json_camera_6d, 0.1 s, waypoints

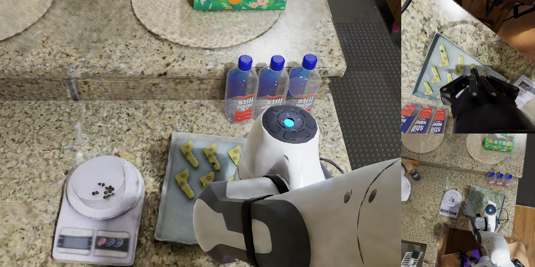R 78 171 831, -8 54 84, -90 33 -29, 6. Camera 812, 2 -60 -80
{"arm": {"position": [0.078, 0.171, 0.831], "rotation": [0.435, 0.777, -0.455, -0.897, 0.330, -0.295], "gripper": 0.006}}

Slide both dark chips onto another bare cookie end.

{"arm": {"position": [0.070, 0.179, 0.849], "rotation": [0.447, 0.726, -0.522, -0.894, 0.345, -0.286], "gripper": 0.000}}
